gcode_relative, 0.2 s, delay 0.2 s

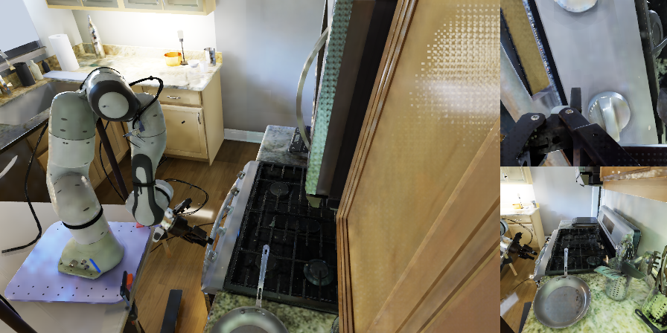R 372 70 43, 79 -11 -60, 52 -38 76, 64. Camera 545 -633 1000, 0 78 -63, 100 1 0

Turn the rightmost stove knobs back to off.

G91 G1 X3.3 Y-2.9 Z-3.7 A-2.0 B-0.4 C1.4 S63.0
